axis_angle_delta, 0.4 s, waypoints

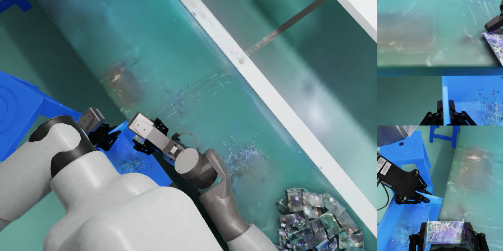R 137 267 18, -17 69 -70, 96 27 3, 63. L 73 340 -61, 74 -3 -67, 1 -100 6, 9. Camera 105 21 1081, 13 17 -98, 80 -60 0

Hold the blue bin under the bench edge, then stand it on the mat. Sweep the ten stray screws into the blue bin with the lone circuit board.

right position: -0.2 -0.2 1.5; rotation: -0.87 -0.35 0.35 0.2; gripper: 4.9
left position: 0.0 0.0 0.0; rotation: -0.77 -0.41 0.49 0.6; gripper: 0.0
